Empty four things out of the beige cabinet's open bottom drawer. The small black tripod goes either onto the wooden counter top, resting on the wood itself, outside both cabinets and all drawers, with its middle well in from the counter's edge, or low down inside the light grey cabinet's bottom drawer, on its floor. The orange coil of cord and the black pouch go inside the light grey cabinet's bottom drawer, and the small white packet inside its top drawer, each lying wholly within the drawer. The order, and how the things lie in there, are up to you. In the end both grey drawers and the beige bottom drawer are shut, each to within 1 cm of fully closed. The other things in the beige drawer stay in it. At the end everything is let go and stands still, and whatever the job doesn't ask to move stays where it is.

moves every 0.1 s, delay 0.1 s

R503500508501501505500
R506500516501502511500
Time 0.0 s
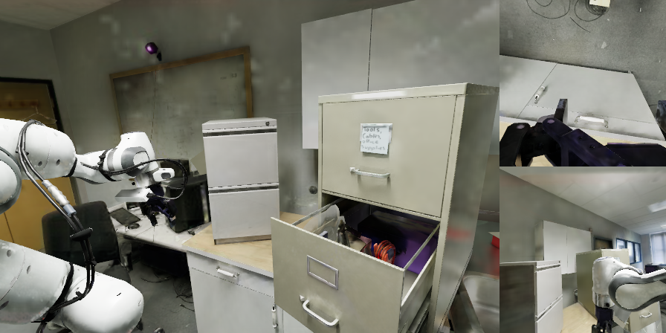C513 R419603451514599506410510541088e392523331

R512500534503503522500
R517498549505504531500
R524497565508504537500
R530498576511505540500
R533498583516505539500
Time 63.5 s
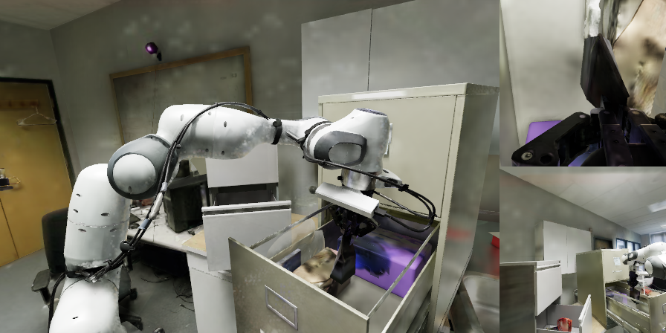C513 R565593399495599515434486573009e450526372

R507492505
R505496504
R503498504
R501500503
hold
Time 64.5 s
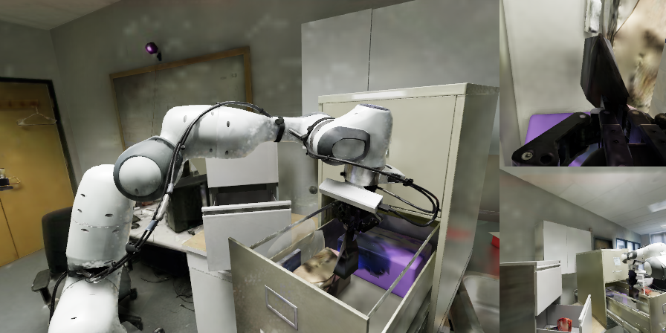C513 R567591401496599516433486573009e451527372

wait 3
R496485507498498497492
R493471514496496494492
R487449529494493490492
R481433539491491486492
R474425549491490485492
R469425554491491486492
R466436556494492488492
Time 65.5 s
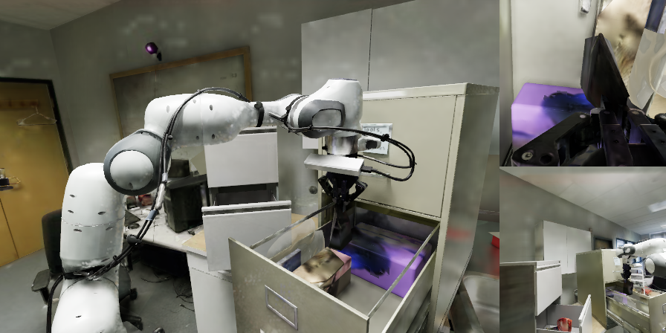C513 R561569417509599511423500563009e444524373

R466447556496494490492
R466460558499495492492
R465469561501495493492
R462477567503495495492
R459482572504494496492
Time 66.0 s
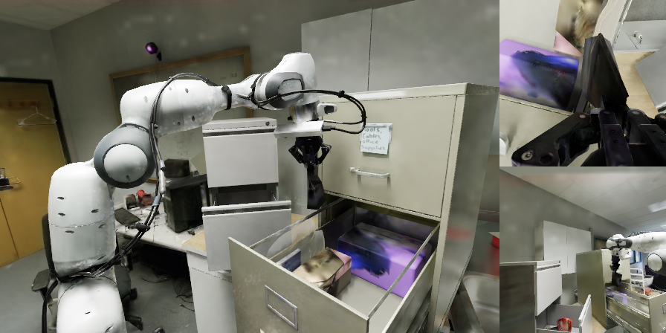C513 R548554439516598514417505555009e436521375

R459490576505495498492
R460495580507495499492
R461503583508495501492
R462509586509494502492
R463519586508494503492
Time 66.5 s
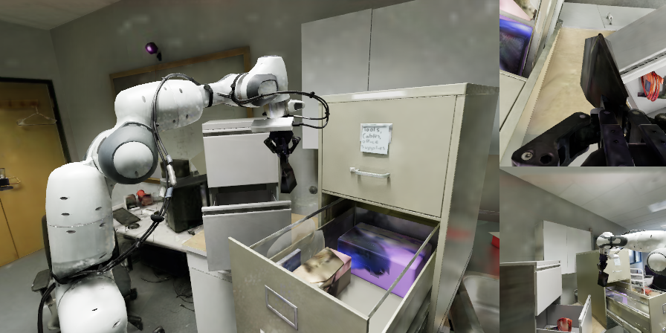C513 R530551467513597523411501545009e433521379

R464525587507495504492
R464533584505495505492
R464537581504495505492
R467541573502495504492
R469542566500495504492
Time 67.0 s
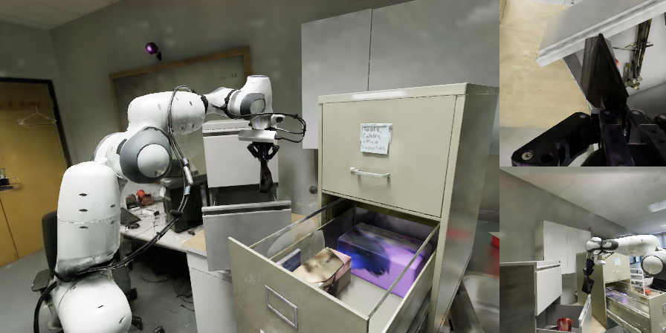C513 R511563498502596529406491534009e435524388

R469548559498495503492
R469553556496495503492
R469564552494495501492
R470572549492495499492
R474581543490494496492
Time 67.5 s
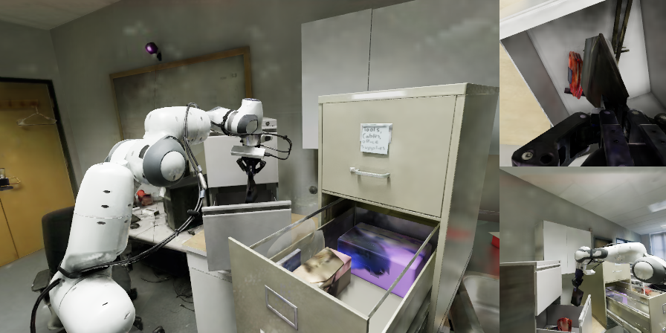C513 R498582514493597524404487525009e437530398

R477587538489494494492
R482588531489495492492
R486587525489495491492
R491584519490496491492
R493581514491496491492
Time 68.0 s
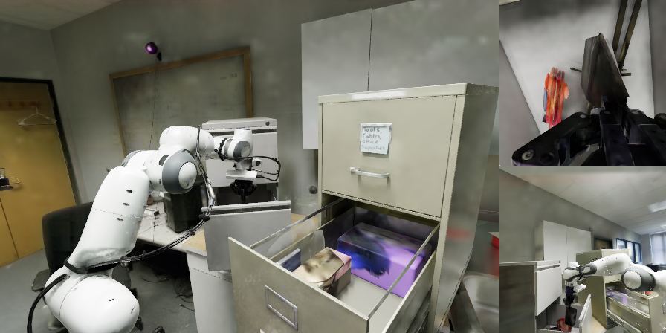C513 R488614524494599509402493517009e439539410

R497573510494498491492
R499565508495499492492
R501552505497500493492
R503542503498500493492
R504529502499501494492
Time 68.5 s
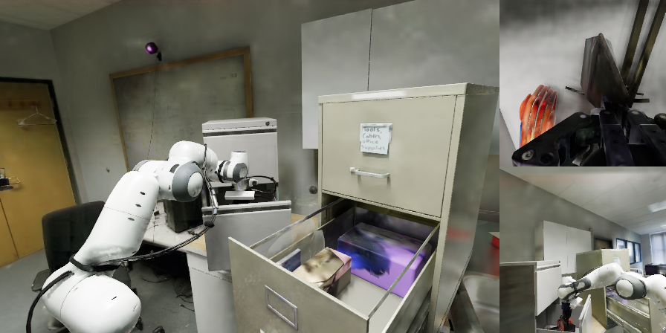C513 R485639527498600502401498513009e440548418

R504520502500501494492
R503511502500501494532
R503506501500501494532
R502503501500501494530
R502503501500501495521
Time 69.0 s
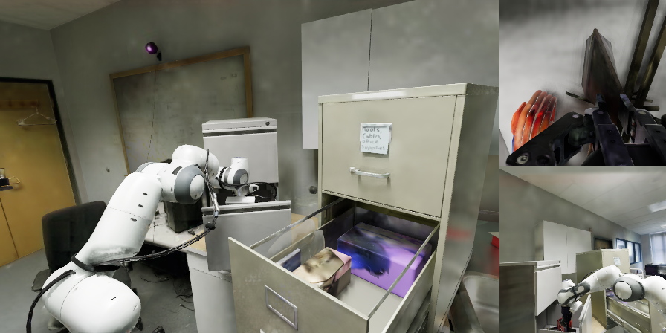C513 R486645528499600502401498513023e441550419

R502503500499501495512
R502504500499501495500
R501504500499501495500
R499503499500501497500
R499502498
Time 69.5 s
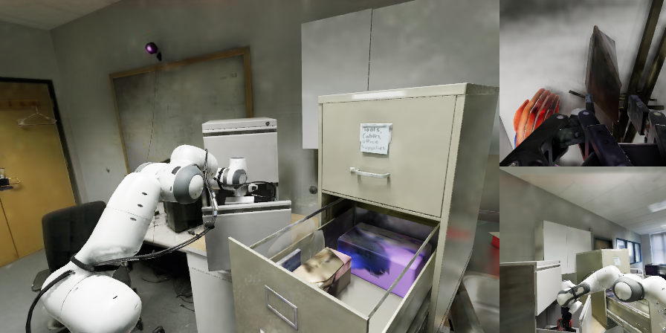C513 R486646528502600501401502514040e440550420

R500500497
R502498497
R501497497
R500497498
R499498499
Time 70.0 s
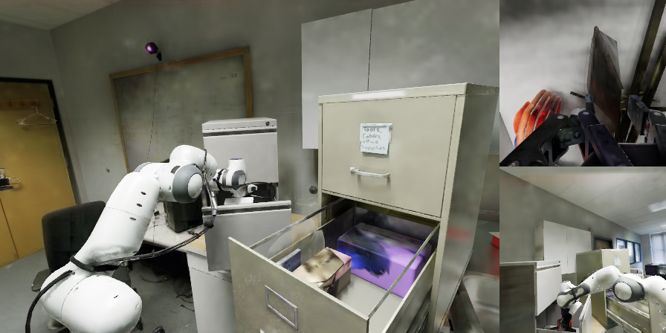C513 R486646528504600501401503514040e439549420

hold
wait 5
R499489501
R499477501
R498459499500499500460
R498445497500499500460
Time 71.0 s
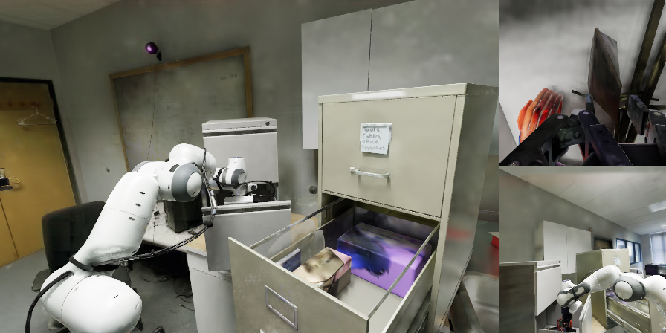C513 R487643528504600502401504514039e438547418

R496428487503497498464
R496417477506496496473
R494413461509494495482
R491413446511493495492
R490420433514492496500
